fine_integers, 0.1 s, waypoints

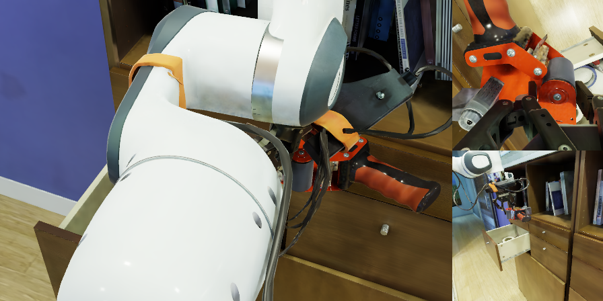R 476 -18 425, 20 -1 -98, -84 52 -18, 42. Camera -158 -144 1062, 68 24 -70, 34 -94 0
47636,-1837,42474,-14501,25826,-1606,4157

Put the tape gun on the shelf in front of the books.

52495,-6214,43331,-16503,23952,-1663,234
